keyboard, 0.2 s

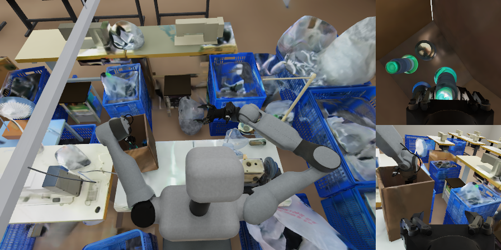R 24 924 658, -83 45 33, 30 -15 94, 85. L -438 1259 643, -5 100 4, -92 -6 39, 42. Camera 1421, -2 85 53, 100 3 0

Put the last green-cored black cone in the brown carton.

L> a1 f14 w1 x42
